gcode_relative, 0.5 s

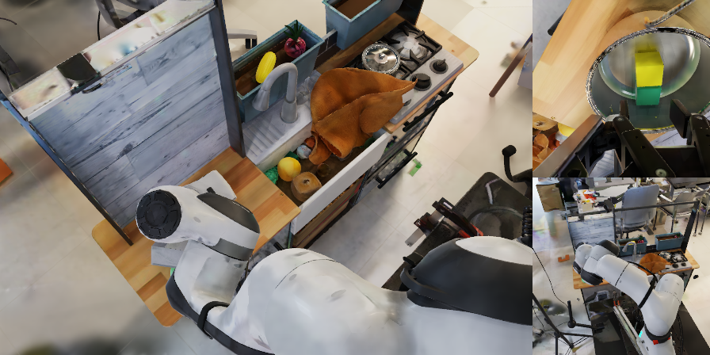R 689 217 72, 23 -31 -92, 78 63 -2, 48. Camera 345 360 944, 34 -30 -89, -67 -74 0

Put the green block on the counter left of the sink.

G91 G1 X4.6 Y-4.2 Z-13.1 A-0.2 B0.0 C0.2 S48.1
